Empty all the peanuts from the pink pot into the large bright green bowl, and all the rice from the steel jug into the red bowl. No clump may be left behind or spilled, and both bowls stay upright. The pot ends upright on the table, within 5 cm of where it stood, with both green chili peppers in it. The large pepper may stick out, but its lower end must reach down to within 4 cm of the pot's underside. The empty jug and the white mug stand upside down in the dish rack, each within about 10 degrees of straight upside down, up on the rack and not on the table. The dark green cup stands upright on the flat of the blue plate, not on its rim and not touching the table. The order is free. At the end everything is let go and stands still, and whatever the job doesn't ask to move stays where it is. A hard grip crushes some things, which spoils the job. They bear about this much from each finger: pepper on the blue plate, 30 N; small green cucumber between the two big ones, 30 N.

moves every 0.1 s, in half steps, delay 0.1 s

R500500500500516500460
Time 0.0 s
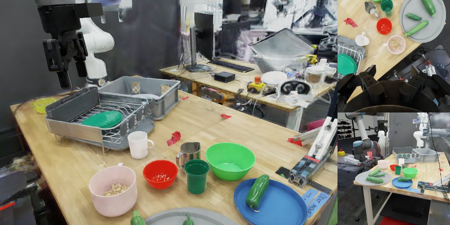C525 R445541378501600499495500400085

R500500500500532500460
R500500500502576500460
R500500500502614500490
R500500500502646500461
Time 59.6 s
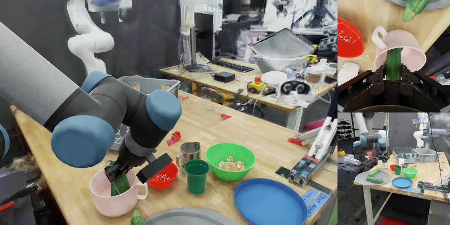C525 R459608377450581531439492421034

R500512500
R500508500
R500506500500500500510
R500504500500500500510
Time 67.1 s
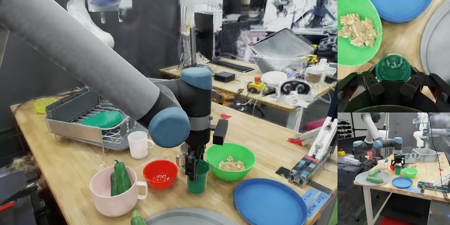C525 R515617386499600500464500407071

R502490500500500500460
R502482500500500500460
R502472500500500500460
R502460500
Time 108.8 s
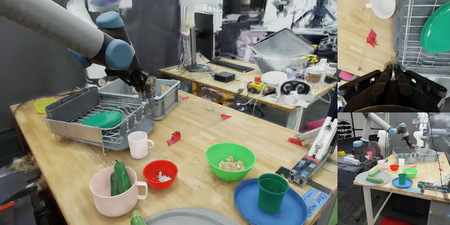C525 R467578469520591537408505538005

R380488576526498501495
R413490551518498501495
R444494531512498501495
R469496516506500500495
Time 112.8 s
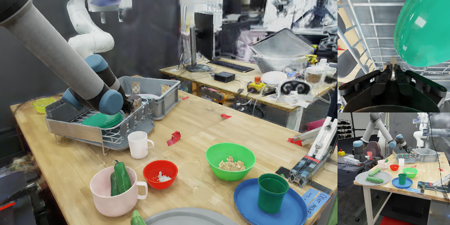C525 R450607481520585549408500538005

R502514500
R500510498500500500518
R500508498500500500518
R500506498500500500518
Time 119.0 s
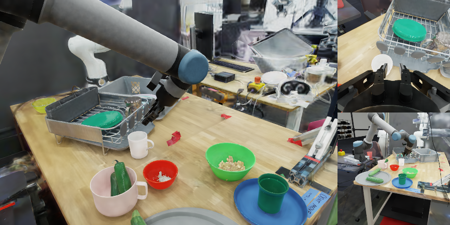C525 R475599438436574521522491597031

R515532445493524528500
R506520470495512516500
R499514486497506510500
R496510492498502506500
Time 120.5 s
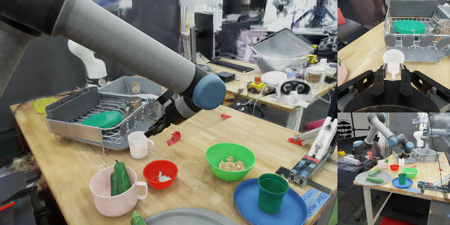C525 R478604429428564527536501593031

R502540500
R502544500
R502546500
R502548500
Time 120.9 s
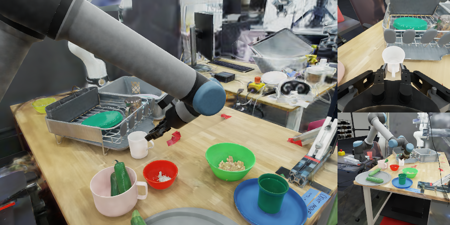C525 R478609429428564527536500593031

R500548498
R500544498
R500540498
R500534500
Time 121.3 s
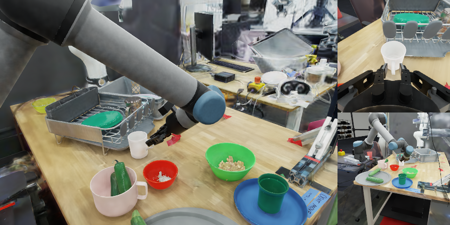C525 R478614429428564527536501593031

R500528500
R502518500
R500512500
R500506500
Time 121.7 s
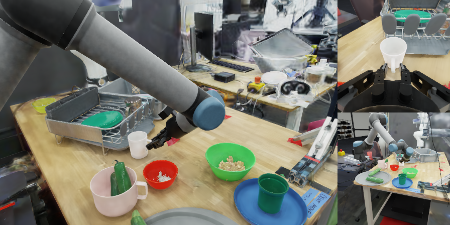C525 R478617429428564527536501593031

R500504500
R500502500500498500469
R500502500500498500469
R500502500500498500469
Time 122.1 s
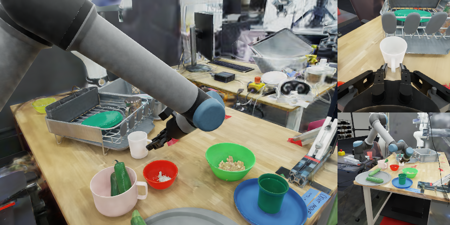C525 R478618429428564527535501594031

hold
R502498500500500500481
R502498500500500500495
R502492500500500500495
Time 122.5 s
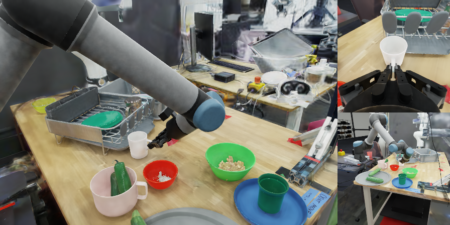C525 R478618429428564526535501594005

R502488500500500500495
R502478500
R502468500
R502458500
R502452500
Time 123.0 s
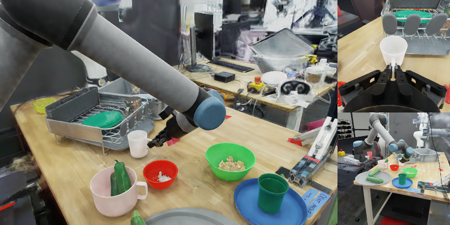C525 R478617429428564526535501594005

R502448500
R502446500
R502446500
R502446500
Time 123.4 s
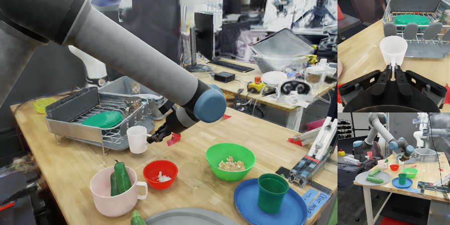C525 R478612429427564526535501594005

R502444500
R502444500
R502444500
R502444500
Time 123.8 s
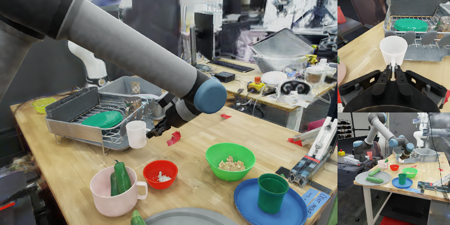C525 R478606429427564526535501594005

R502444500
R502444500
R502444500
R502444500
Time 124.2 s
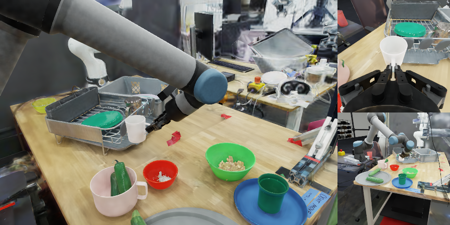C525 R478600429427564526535501594005

R502444500
R502444500
R502444500
R502444500
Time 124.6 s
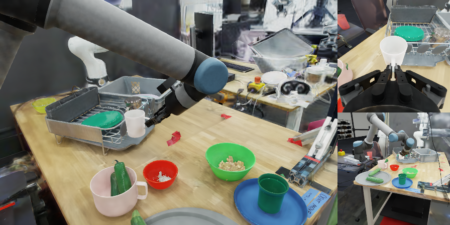C525 R478595429427564526535501594005

R502444500
R502446500
R502446500
R502446500
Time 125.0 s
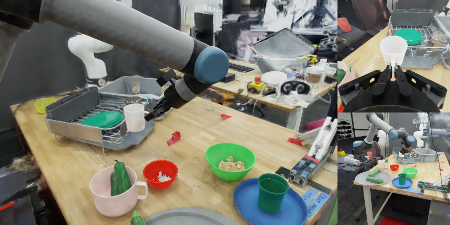C525 R478589429427564526535501594005

R502444500
R502444500
R502452500
R500458500
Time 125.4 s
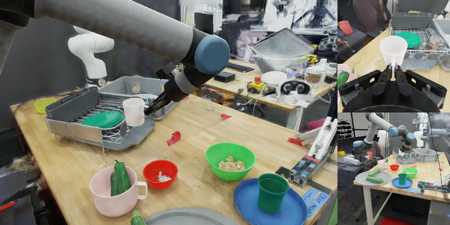C525 R478583429427564526535501594005

R500470500
R500478500
R500484500
R500488500
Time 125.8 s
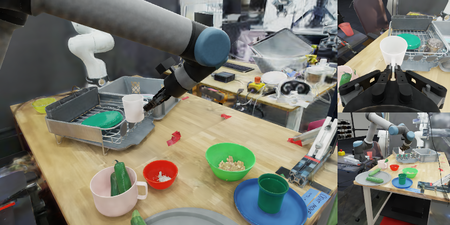C525 R478580429427564526535501594005

R500492500
R502494500
hold
hold
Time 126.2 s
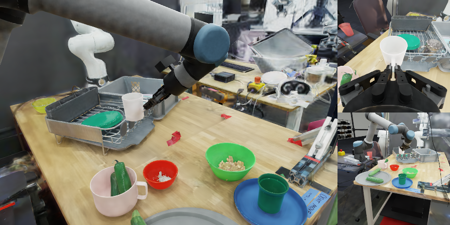C525 R478579429428564526535501594005

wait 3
R500506500502500498495
R504512500506496494495
R508522498515492487495
R514532499523486479495
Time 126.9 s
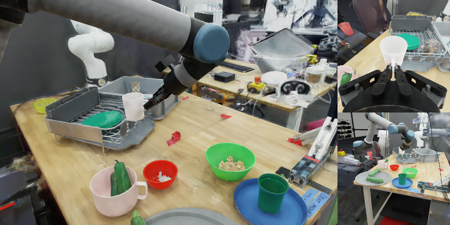C525 R479579429428565526534499594005

R520544497532480470495
R526554497540474460495
R532564496547468452495
R536568494553462443495
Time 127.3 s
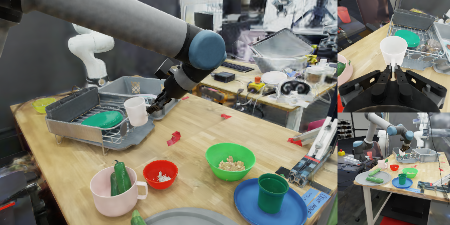C525 R481584429434569529526484595005

R538572492556456435495
R538570492558450429495
R537568490558446421495
R535562488557442417495
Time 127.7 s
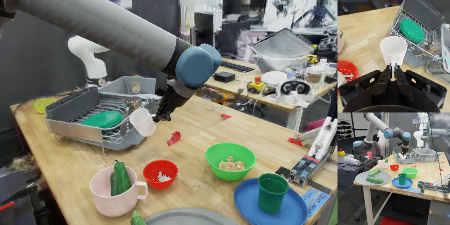C525 R486592428447577536502459591005

R533556486555438413495
R529548484551434409495
R523538481547434406495
R517530481541432404495
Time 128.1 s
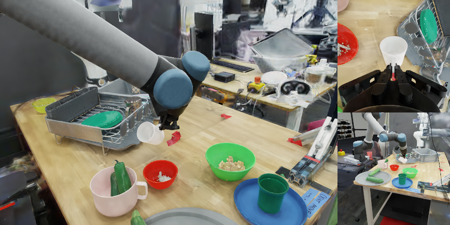C525 R490599427466583544463445575005

R511520479535434406495
R505510478529436407495
R501502478525440411495
R495496480520444417495
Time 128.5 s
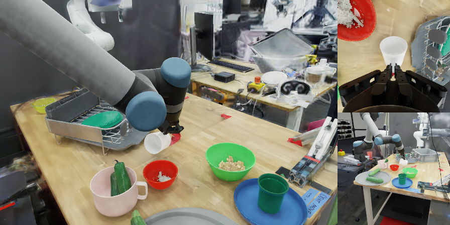C525 R492602425487585551426457552005

R491492479516450423495
R489490481512456431495
R489488483507462440495
R489490485505470452495
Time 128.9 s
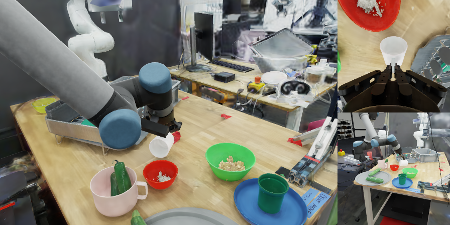C525 R492601423503583556406482531005

R491492489502478466495
R492496494501486478495
R494498496501492488495
R496500498500496494495
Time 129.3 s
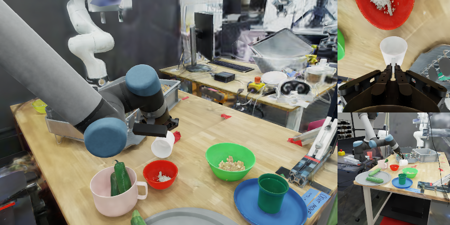C525 R491600421510581558402498521005

R496500498
R496500498
hold
hold
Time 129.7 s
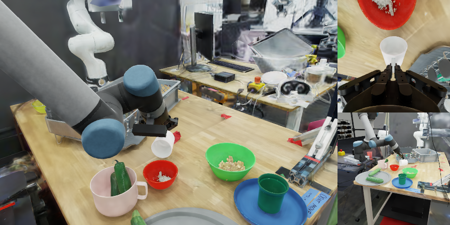C525 R490600421511580558402500519005

hold
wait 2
R502512500
R502524500
R502536500
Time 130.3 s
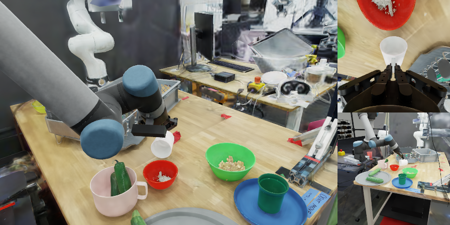C525 R490600421511580558402500519005

R500544500
R500546500
R498546500
R498540500
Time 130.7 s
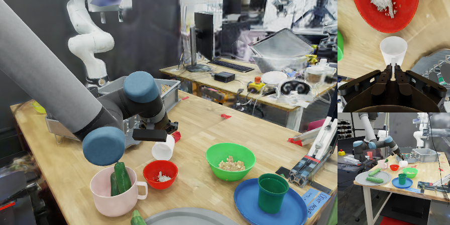C525 R490604421512580559402500519005

R498536500
R498530500
R500524500
R500518500
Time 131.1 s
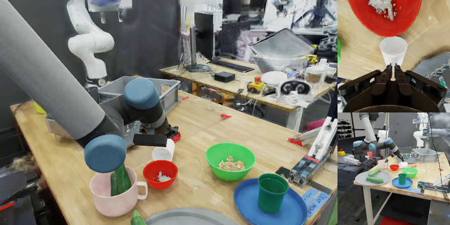C525 R490608421512580559402500519005

R500512500
R498510500500500500514
R498508500500500500513
R498508500500500500513
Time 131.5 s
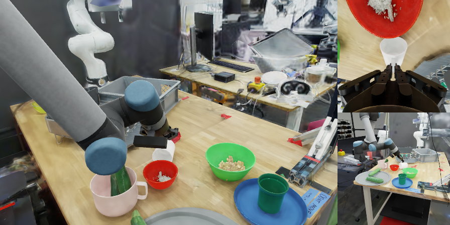C525 R490609421512580559402500519005

R500506500500500500513
R500502500496500502507
R500500500490500503500
R500500500476500505500
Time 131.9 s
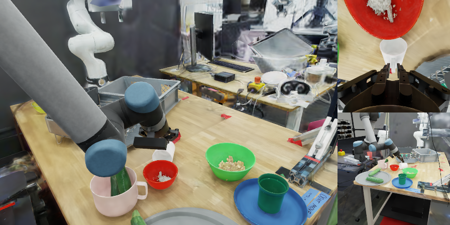C525 R490610421511580558402500519018

R500496500462500508500
R500494500449500509500
R502492500441500511500
R502490500437500511500
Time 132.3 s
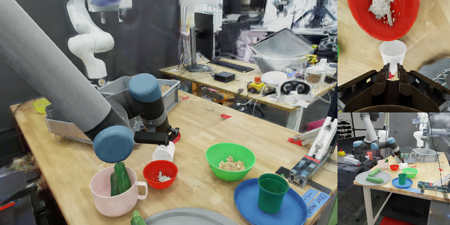C525 R490611421508588547402499520019

R502490500435500511500
R500490498433498510500
R500490498433498510500
R500492500433498512500
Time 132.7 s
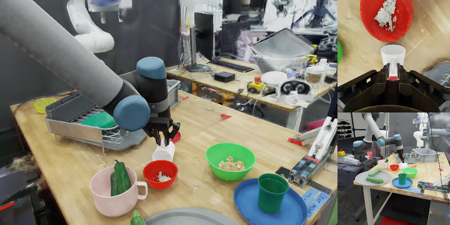C525 R490611420503598522402499520019

R500494500433498512500
R500492500433500512500
R500492502433500512500
R500490502433500512500
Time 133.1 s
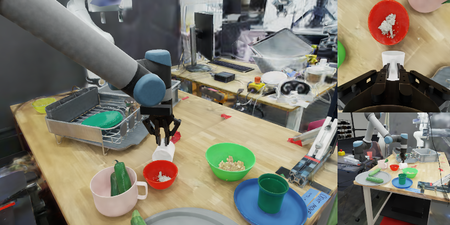C525 R490611420498600494402499520019

R502490502433498512500
R502488504433498512500
R502488504433498512500
R502488504433498510500
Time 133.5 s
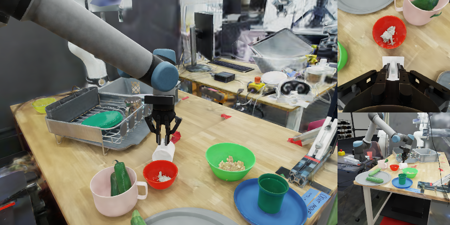C525 R490610420492594467402499520019

R500490504431498510500
R500490504431498510500
R500492504431498512500
R502494504433498512500
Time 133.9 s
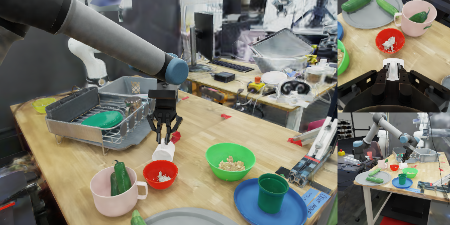C525 R490610420488580442402499520019

R502494506433498512500
R502496506433498512500
R502498506433498512500
R502498504439498511500
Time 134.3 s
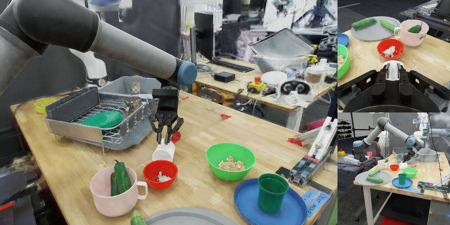C525 R490610420484560422402499520019

R500498504445500509500
R500498502462500508500
R500496502474500505500
R500496502486498503500
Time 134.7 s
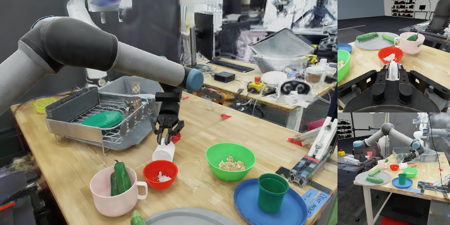C525 R490610420482540410402500520019

R500496502492498502500
R500496502496498500481
R500496504498498500481
R500496504498500500481
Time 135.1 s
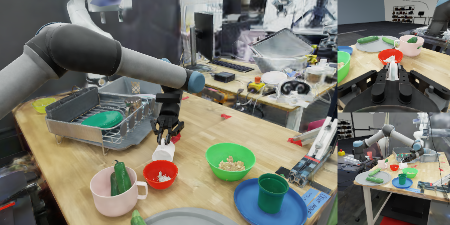C525 R490610420482535408402500519019

hold
R500498502500500500492
R500498500500500500495
R500490500502500500495
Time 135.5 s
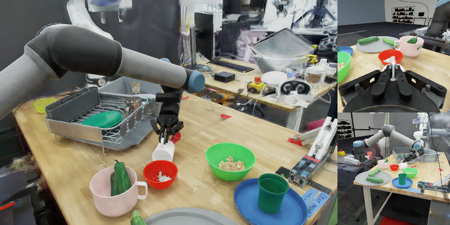C525 R490609421482535408402500519005

R500484498502500500495
R500472498
R500462498
R500462498
R500464498
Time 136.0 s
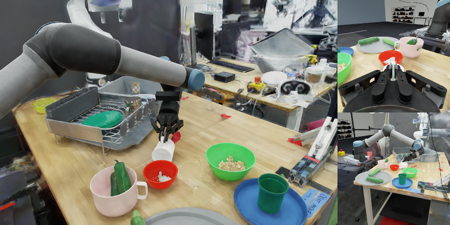C525 R490607421482535408402500519005

R500472500
R502478500
R502484500
R502488500
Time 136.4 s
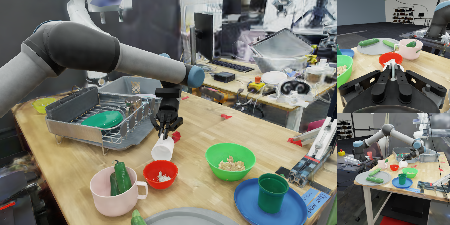C525 R490605421482535408402499519005

R502490500
R502490500
R502490500
R500492500
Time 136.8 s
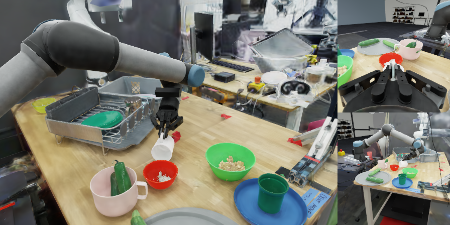C525 R490604421482535408402499519005

R500496500
hold
hold
hold
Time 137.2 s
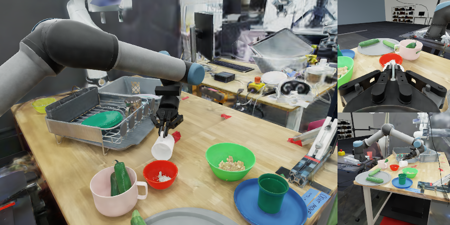C525 R490603421482536408402500519005

R500504498
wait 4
R498494506502500502495
R489474523510498507495
R477442551521494511495
R461400584537486520495
R444360615553478527495
R424324640566470534495
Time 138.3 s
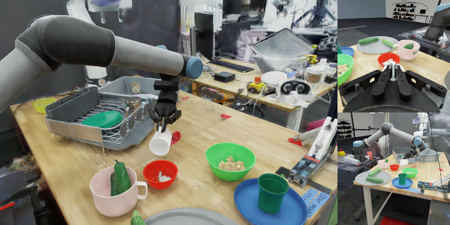C525 R488598425482541411402494517005

R406298653576460538495
R421336622561466529495
R409324623565460530495
R401316619567454530495
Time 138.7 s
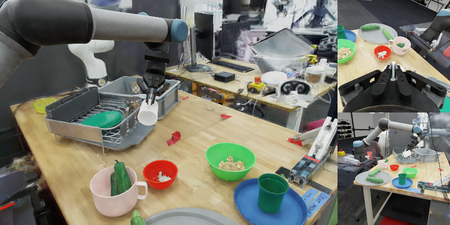C525 R479577442485562423403477500005

R389302620569446530495
R411342593555456523495
R411348583551456519495
R420366568545460514495
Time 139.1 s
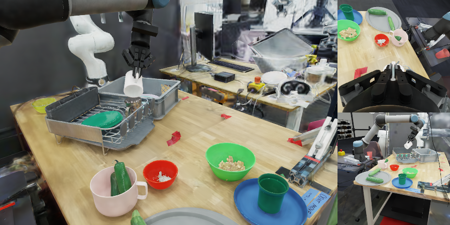C525 R468557455490578439408468475005

R433390554537466512495
R452420537526476507495
R469448524516484505495
R481468515510492503495
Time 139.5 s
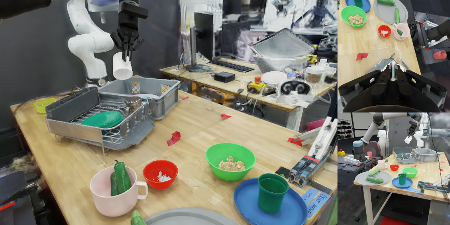C525 R460544461493586450415469458005

R489482509506496500495
R494488506
R496490504
R496492504
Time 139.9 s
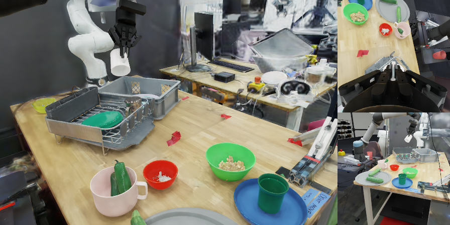C525 R458542462493588452416469455005

R498496502
hold
hold
R498508506502498502495
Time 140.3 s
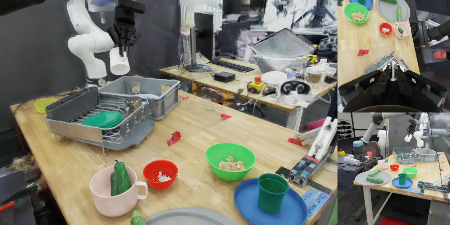C525 R458541463493588453416470455005

R491526520506496506495
R480556543515492513495
R466590568525486521495
R451624595537478528495
R436652617546472535495
